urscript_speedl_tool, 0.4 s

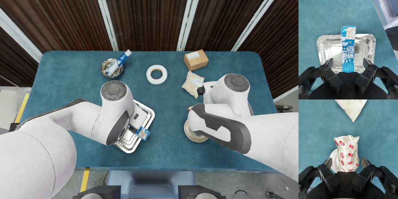R 247 737 221, 1 100 0, 99 -1 13, 85. L -96 723 189, 0 100 -1, -54 0 -84, 85. Camera 831, -1 92 38, 100 1 0

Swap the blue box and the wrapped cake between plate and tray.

speedl(in_tool([0.000, 0.000, 0.001, 0.00, 0.00, 0.00]), a=5) # right
rq_move(0) # right
speedl(in_tool([0.000, 0.000, 0.001, 0.00, 0.00, 0.00]), a=5) # left
rq_move(0) # left
